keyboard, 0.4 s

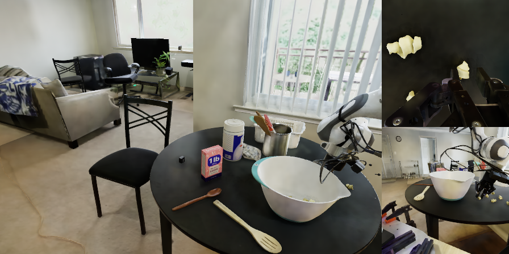R 559 681 820, -29 95 -14, -65 -31 -69, 28. Camera 701, 0 42 91, 100 0 0

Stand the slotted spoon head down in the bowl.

-
